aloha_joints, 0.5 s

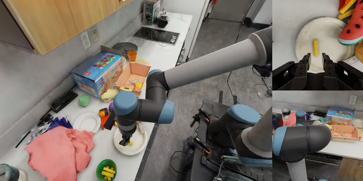R joints -164 -77 109 -123 -90 14, 468 276 77, 0 0 -100, 5 -100 0, 26. Camera 342 486 685, 26 -62 -74, -92 -39 0
[-2.856, -1.339, 1.909, -2.139, -1.572, 0.240, 0.31]

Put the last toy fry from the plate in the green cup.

[-2.857, -1.274, 1.938, -2.236, -1.572, 0.219, 0.30]
